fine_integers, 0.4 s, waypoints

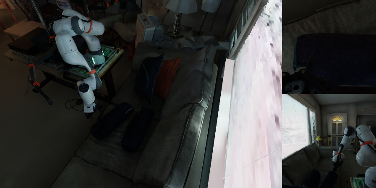R 292 -488 348, 0 1 -100, 31 95 1, 88. Camera 914 -950 1449, -27 58 -77, 91 42 0
29223,-48792,34754,-4909,-31012,-155,8820

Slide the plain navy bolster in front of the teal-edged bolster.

26902,-48180,35607,-4649,-31114,25,8820
